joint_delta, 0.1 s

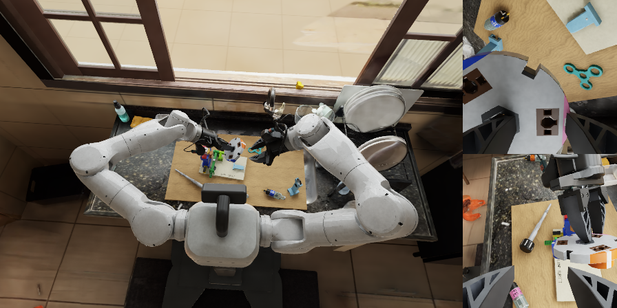R joints 93 -50 -85 -123 104 11 57, 289 -94 340, 3 72 -70, 99 -13 -10, 44. L joints 156 34 -153 -112 58 -39 11, 385 6 222, 7 -77 -64, 70 49 -51, 47. Camera -178 -25 1209, 47 2 -88, 6 -100 1

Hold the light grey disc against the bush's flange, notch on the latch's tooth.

R465507514499515481476501 L511467505501538507547454
